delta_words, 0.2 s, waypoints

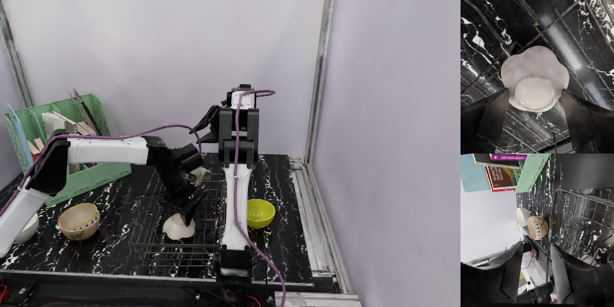R -111 485 1005, -83 46 31, 49 87 2, 38. L -151 659 802, 22 93 28, 77 2 -64, 69. Camera 732, 0 48 88, 100 0 0

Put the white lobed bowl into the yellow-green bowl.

R tipaway 0 open 1 L right 1 up 4 away 2 tipaway 1 close 1
